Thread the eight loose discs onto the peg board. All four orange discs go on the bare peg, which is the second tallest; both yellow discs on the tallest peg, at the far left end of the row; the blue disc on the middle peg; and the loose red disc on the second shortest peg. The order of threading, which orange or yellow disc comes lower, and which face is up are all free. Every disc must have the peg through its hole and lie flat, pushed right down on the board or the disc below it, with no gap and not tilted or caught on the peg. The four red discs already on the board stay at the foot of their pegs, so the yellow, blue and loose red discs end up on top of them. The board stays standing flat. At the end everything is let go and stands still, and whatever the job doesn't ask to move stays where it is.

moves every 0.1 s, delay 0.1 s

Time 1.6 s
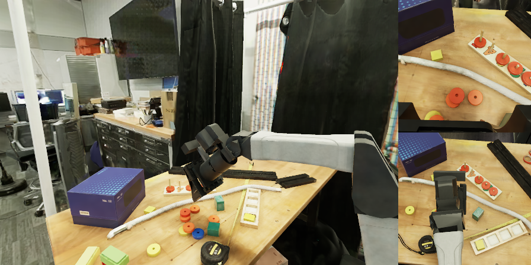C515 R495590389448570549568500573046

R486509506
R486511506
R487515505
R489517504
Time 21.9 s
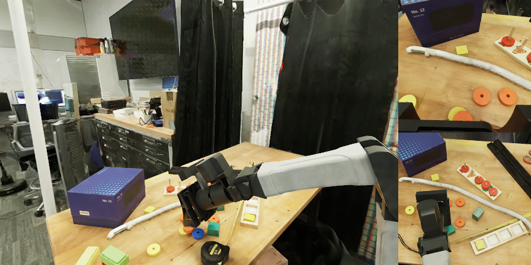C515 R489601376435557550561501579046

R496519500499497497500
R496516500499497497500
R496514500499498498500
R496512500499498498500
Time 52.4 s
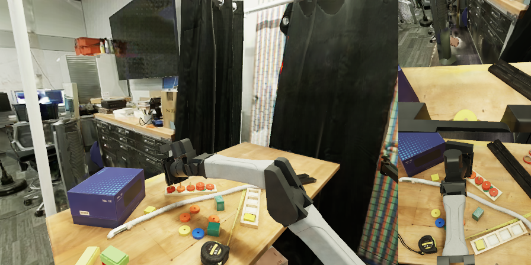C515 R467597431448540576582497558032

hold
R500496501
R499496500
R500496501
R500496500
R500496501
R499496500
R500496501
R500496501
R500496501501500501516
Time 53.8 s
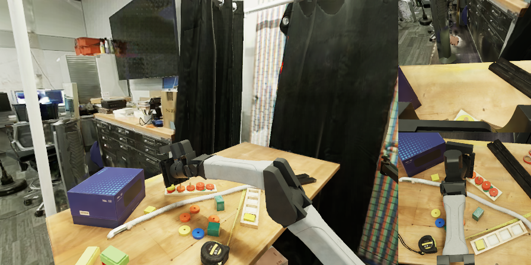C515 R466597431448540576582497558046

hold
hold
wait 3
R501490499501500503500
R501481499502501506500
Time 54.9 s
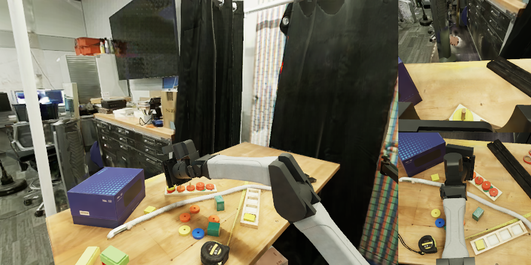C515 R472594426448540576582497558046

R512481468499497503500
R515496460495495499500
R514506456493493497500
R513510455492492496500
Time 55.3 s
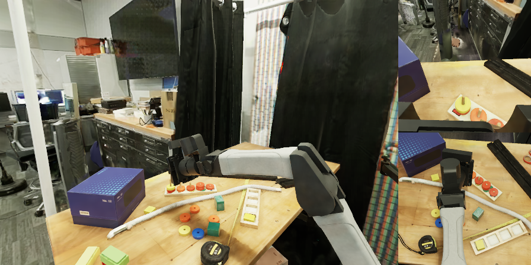C515 R477590417446540574580497560046

R514513453491491495500
R510510463492493496500
R512512461491492495500
R513513461491492494500
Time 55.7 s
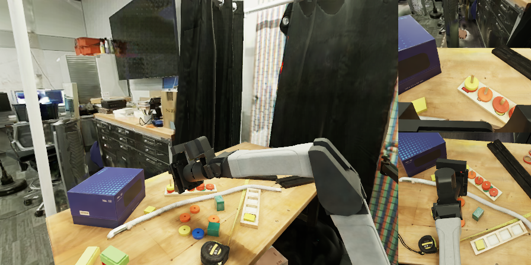C515 R480591407443545568576498565046

R516516458490492493500
R514515460491492493500
R510512469493494495500
R510512474493495495500
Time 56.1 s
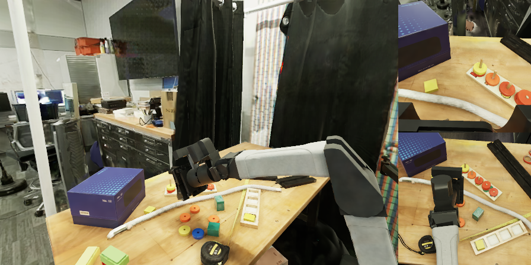C515 R483594398441552562572499570046

R509512477494496495500
R510512477494496495500
R509511478494496496500
R508509479495496496500
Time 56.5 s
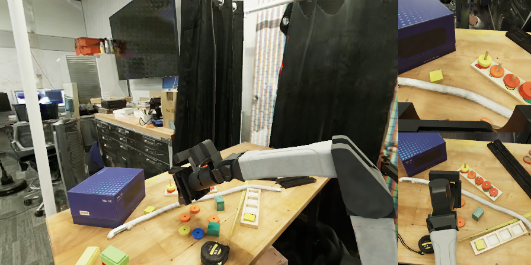C515 R485596394441555559570499572046

R508508481495496496500
R508508481495496496500
R508508481495496496500
R508509483496497496500
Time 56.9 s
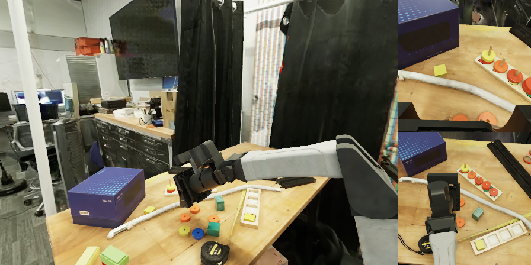C515 R486596391440557557568499573046

R506508485496497497500
R505507487496498497500
R505506489497498497500
R505506490497498497500
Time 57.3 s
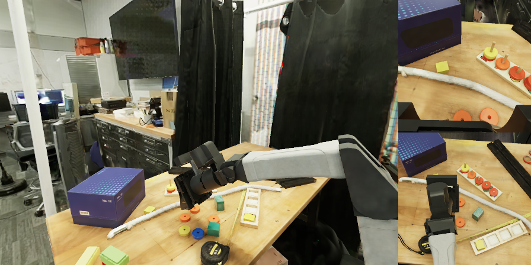C515 R486597390440557556568499573046

R505505490497498498500
R504505491497499498500
R503504494
R501502497
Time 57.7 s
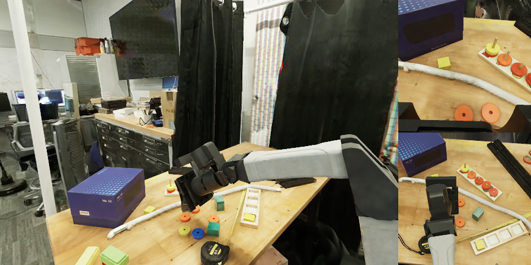C515 R487598388441560554567499574046

hold
hold
hold
hold
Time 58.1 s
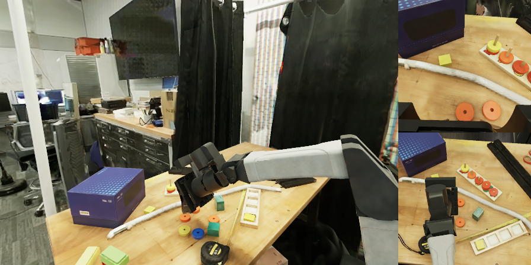C515 R487598387441561553567500574046

R495507505
R491513508500502500500
R491514509
R489520510
R488522510
R489522510501502501500
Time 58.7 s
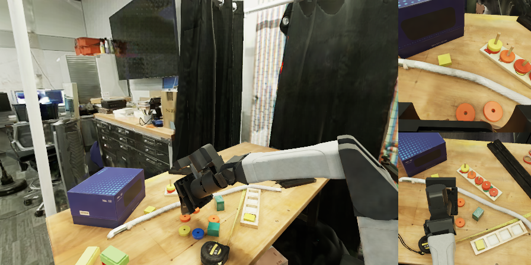C515 R486600388441561553567500574046

R490522510
R492519509
R493519508
R494519507
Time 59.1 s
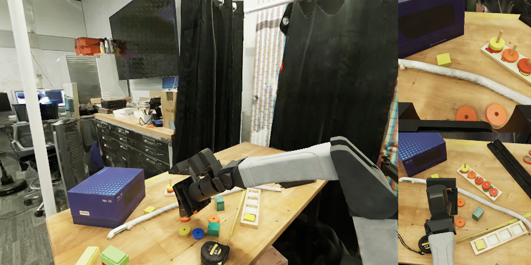C515 R485603389441560553567501574046

R495521507
R495522507
R495519507
R495517507
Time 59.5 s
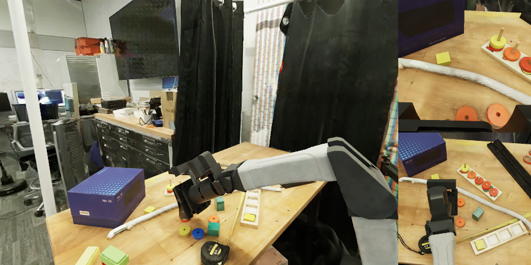C515 R485605389440560554567501574046

R496514507
R496513507
R496514506
R497514506
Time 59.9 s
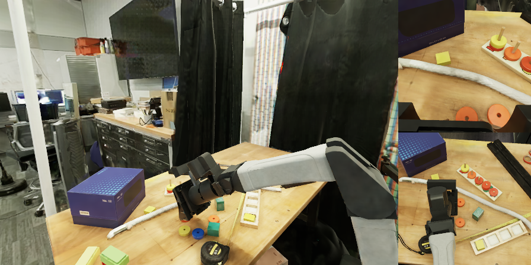C515 R484605389440559554567501574046

R498513505
R500508504
R500502503
R500499503
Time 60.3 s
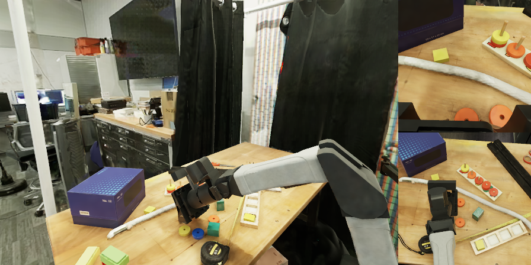C515 R484609390441560554568500573046

hold
hold
hold
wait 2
R500499500500500500477
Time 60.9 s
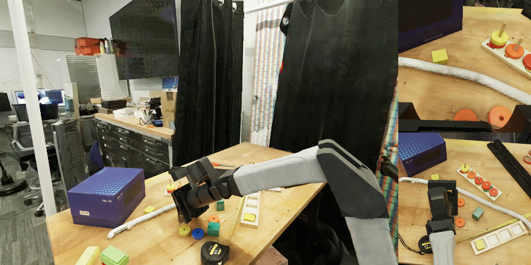C515 R484609390441560555568500573046

R500499499500500500476
R500499499500500500487
R500499500500500500491
R500499500500500500491
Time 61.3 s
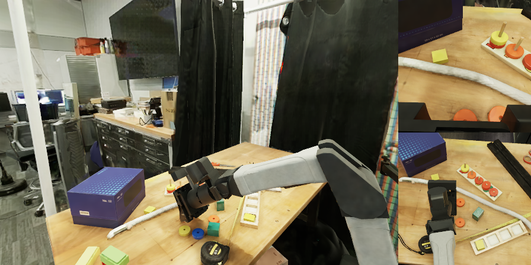C515 R484609390441560555568500573032

R500499500500500500491
R500487500
R500475500501500501490
R500459506502501502490
R499445513504503504490
R499449525505506505490
R500462535505509505490
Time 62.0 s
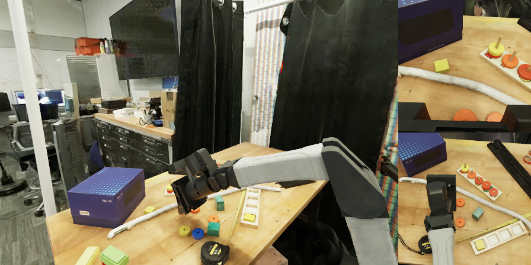C515 R481597393440556557569500572032

R504480540503511502490
R505495543502512500490
R504500543501512499490
R503496539501511500490
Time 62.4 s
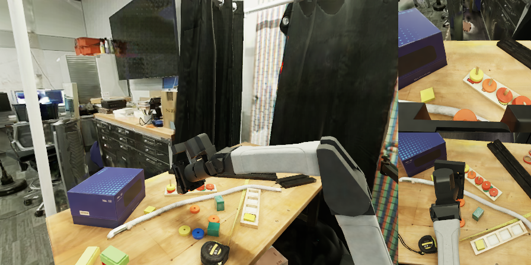C515 R481592407445551566577500564032

R499491541502510502490
R498488540503509502490
R497491535503508502490
R496498528501506500490
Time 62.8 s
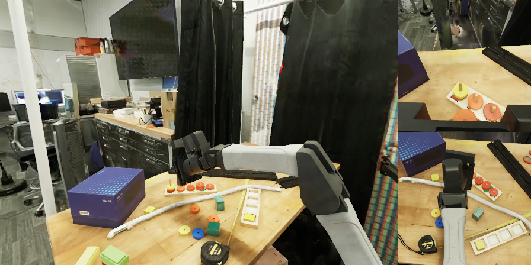C515 R479590420450547573583500556032

R495503521500503499490
R494504517
R496504513
R498502511
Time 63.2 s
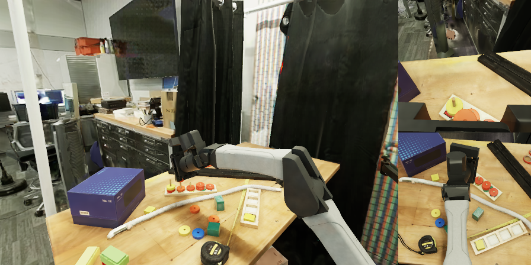C515 R477591426452547575584500554032

R501501509
R502502508
R503504508
R502505508
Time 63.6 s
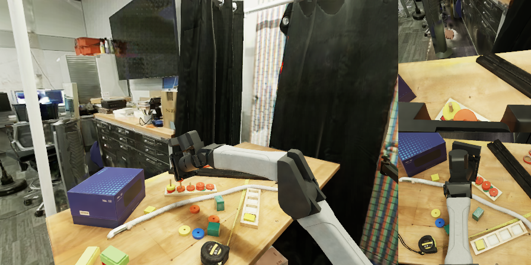C515 R477592429453547575585500553032

R502504506
R500501504
R499498502
R498496501
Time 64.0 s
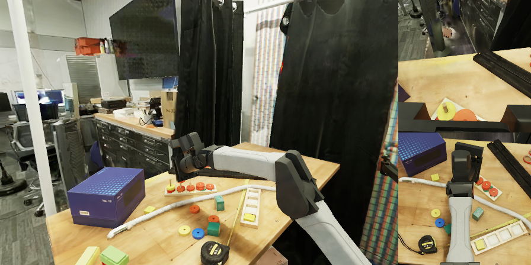C515 R478594430454548575585499552032

R498496501
R498496501
R499497501
R501500500
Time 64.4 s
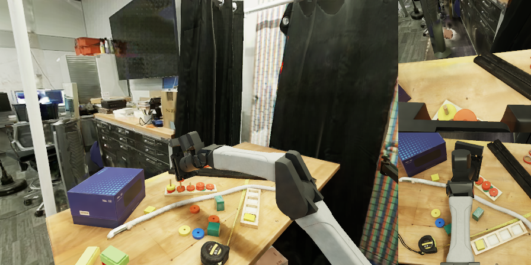C515 R477593430453547575585500553032

R501502500
R501503499
R501503499
hold
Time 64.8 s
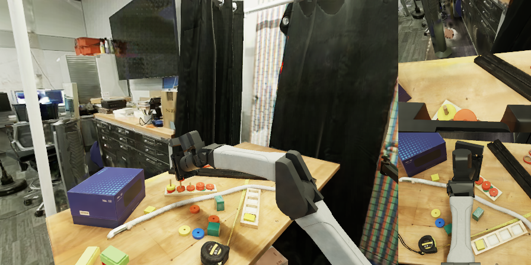C515 R477593430453547574584499554032

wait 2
R501502500
R502502499500500498490
R502503499
R502504498499500497490
R502507498499499497490
R501509499499499497490
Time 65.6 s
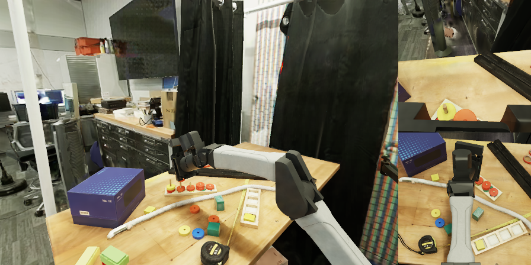C515 R478594430453549574584498554032

R499510500
R499511500498500498490
R499510500
R500507500
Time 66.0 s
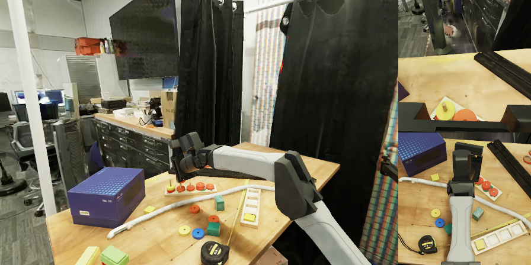C515 R478596430454550574584497554032

R500503499
R500503499
R499503500
R499504500
R498504501
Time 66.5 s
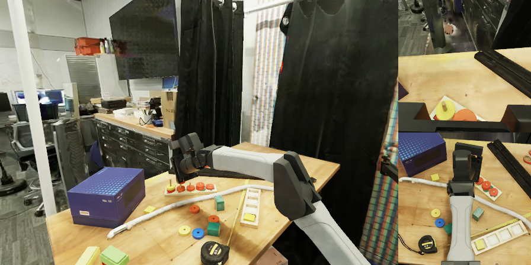C515 R477596431454550574584497554032

R499505501
R499505500
R500505499
hold
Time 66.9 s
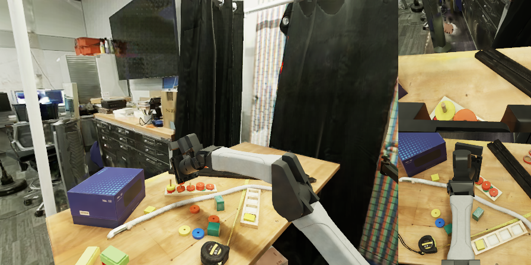C515 R477598431455551573584497555032

R500497500
R500497500
R500497500
R499497500
R500497500
R500497500
R500497500
R500497500
R500497500
R500497500
R499500500
R499503501
R499506501
R498506501
R499503501
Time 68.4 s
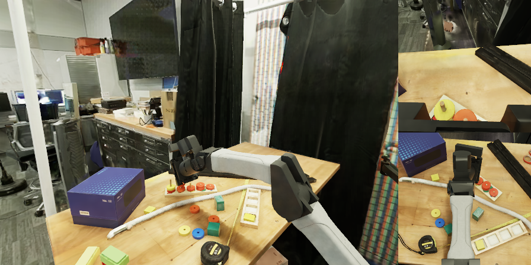C515 R477600430455552572584497555032

R498498502
R498498502
R498498502
R498498502
R498498501
R499499501
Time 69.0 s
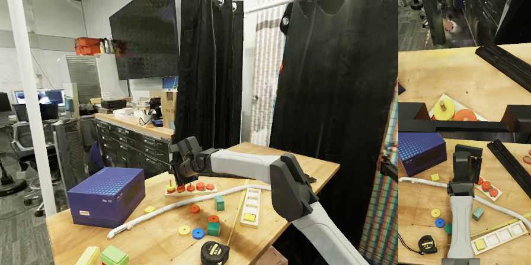C515 R477600431455551573584497555032

hold
hold
hold
hold
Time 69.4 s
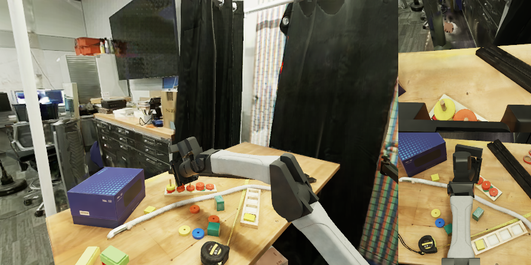C515 R477600431454551573584497555032

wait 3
R501498500
R501498499500500499516
R501498500500500499516
R500498499500500499513
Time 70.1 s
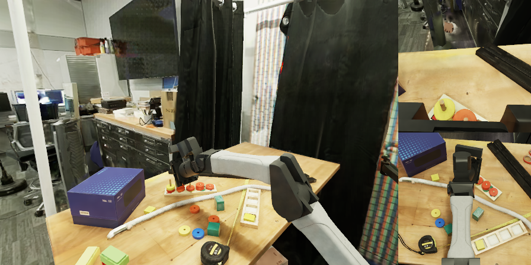C515 R477600431454551573584497555050

R500498499
hold
R501498500
R500497501
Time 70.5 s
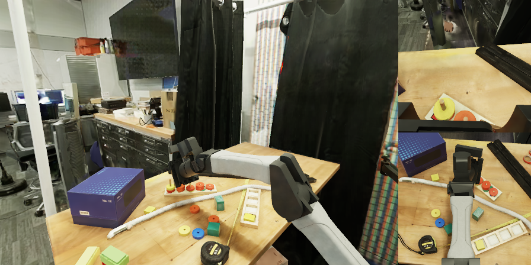C515 R477600431454551573584497555046

R500498501
hold
R500504500
R501497500500501502500
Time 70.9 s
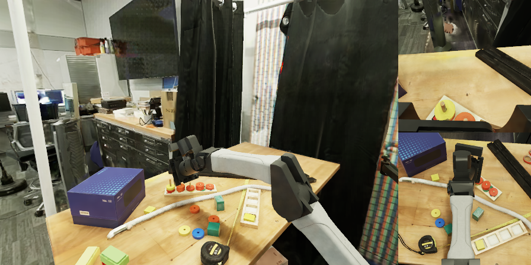C515 R477599431454551573584497555046

R501488500501501504500
R508481490501501504500
R514475478501501504500
R519473466500497503500
R519469463501493504500
